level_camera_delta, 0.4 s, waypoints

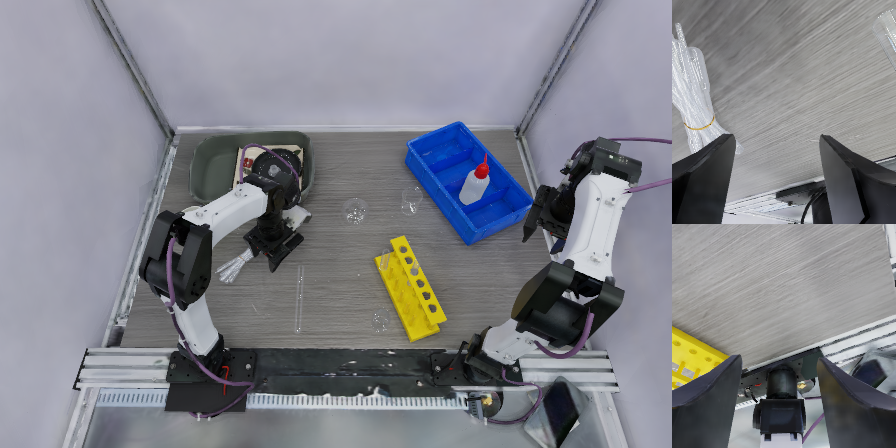R 423 744 394, 7 99 14, 88 0 -48, 54. L -200 891 430, -4 100 -5, 75 0 -66, 59. Camera 951, -2 86 51, 100 2 0

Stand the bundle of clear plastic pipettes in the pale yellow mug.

R500500500500500500501 L444500547515492487501
